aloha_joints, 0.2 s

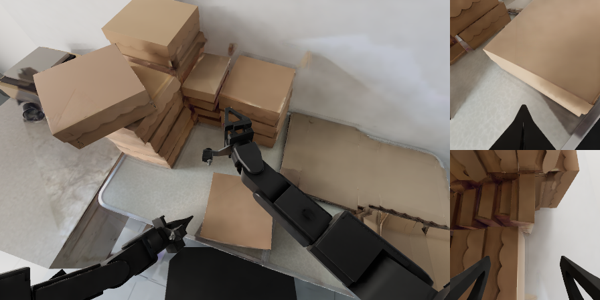R joints -11 9 44 -83 76 -5 22, 575 15 244, 94 34 0, 0 -1 100, 78. L joints 1 -43 -71 87 4 17 9, 344 134 65, 61 -64 -46, -79 -48 -38, 0. Torso joints 20. Base. Camera 218 25 692, 50 0 -86, 0 -100 0
[0.016, -0.745, -1.233, 1.526, 0.068, 0.305, 0.150, 0.00, -0.193, 0.153, 0.773, -1.455, 1.319, -0.082, 0.382, 0.78, 0.020, 0.000, 0.000, 0.000]

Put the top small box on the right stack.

[0.002, -0.739, -1.227, 1.518, 0.068, 0.325, 0.165, 0.00, -0.224, 0.128, 0.773, -1.402, 1.319, -0.087, 0.375, 0.80, 0.020, 0.000, 0.000, 0.000]
